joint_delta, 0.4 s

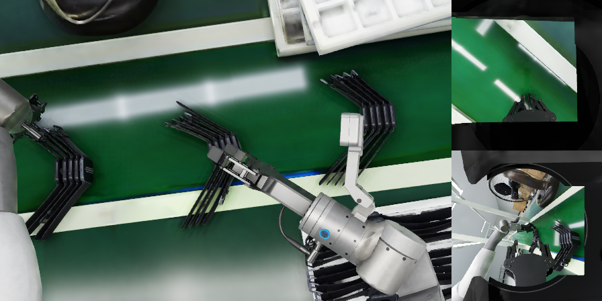R joints -6 6 -11 -94 66 36 16, 458 -1 167, 66 75 -8, 23 -29 -93, 56. L joints -54 5 -12 -25 -45 45 54, 597 341 16, 22 22 -95, 70 -71 0, 17. Camera 301 -28 847, 23 4 -97, -12 -99 -7

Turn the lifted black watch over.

R500500500500500500500499 L505498500492502498501483
